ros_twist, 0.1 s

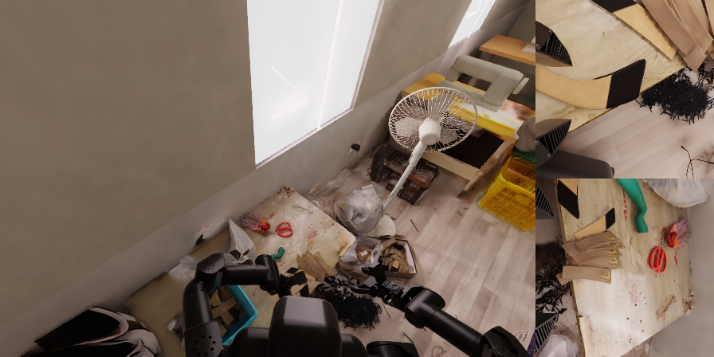R 410 -295 234, 57 47 -67, 64 -77 0, 88. L 357 -14 70, 10 -32 -94, -95 -32 1, 56. Camera -62 69 1410, 66 4 -75, 6 -100 0

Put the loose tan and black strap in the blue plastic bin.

right_twist: {linear: {x: 0.000, y: 0.000, z: 0.000}, angular: {x: 0.00, y: 0.00, z: 0.00}}
right_gripper: {position: 0.088}
left_twist: {linear: {x: 0.005, y: -0.031, z: -0.020}, angular: {x: -0.08, y: -0.04, z: -0.11}}
left_gripper: {position: 0.056}
